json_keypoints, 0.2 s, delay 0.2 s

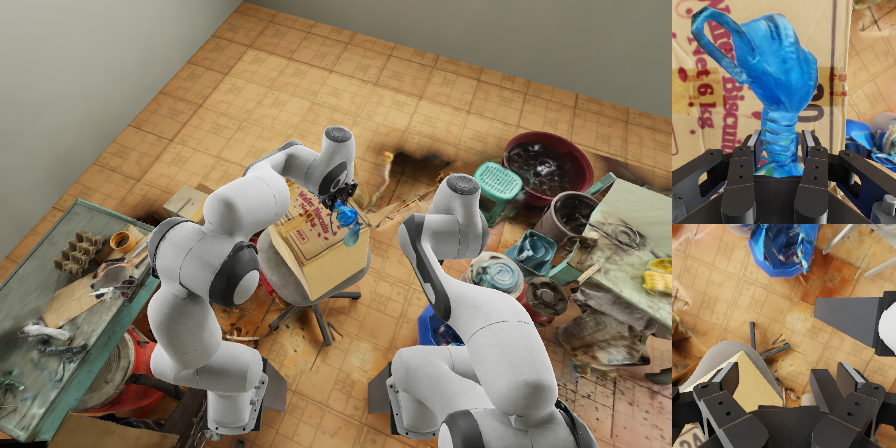R 322 -276 428, -4 -1 -100, -100 -3 4, 85. L 515 -16 357, -3 -2 -100, 54 -84 0, 35. Camera -116 -4 1388, 48 -1 -88, 3 -100 2
{"right": {"points": [325.8, -274.9, 548.0, 374.0, -275.1, 426.2, 269.1, -277.9, 430.0]}, "left": {"points": [518.1, -13.3, 477.2, 529.8, -39.2, 357.4, 500.1, 7.2, 357.2]}}

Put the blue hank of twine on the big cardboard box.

{"left": {"points": [534.6, -15.6, 470.8, 540.0, -24.0, 350.8, 528.6, -7.5, 350.8]}}
